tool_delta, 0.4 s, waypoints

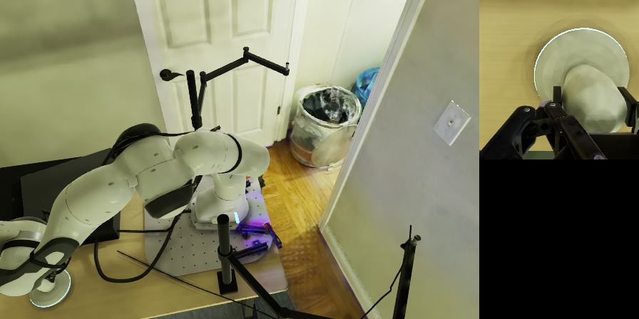R -617 1043 354, 0 100 0, 98 0 20, 54. Camera 1073, 0 78 63, 100 0 0

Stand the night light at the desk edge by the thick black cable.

R495503470499500501459
